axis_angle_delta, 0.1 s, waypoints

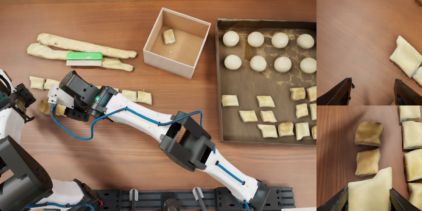R 298 317 74, 12 65 -75, 99 -17 1, 40. L 336 491 81, 50 36 -78, 58 -81 0, 45. Camera 38 27 919, 29 0 -96, -2 -100 -1

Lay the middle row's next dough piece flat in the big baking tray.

right position: 0.2 0.0 -0.1; rotation: -0.37 -0.51 -0.78 0.3; gripper: 3.8
left position: 0.0 -0.1 0.0; rotation: 0.96 0.14 0.26 0.5; gripper: 4.5
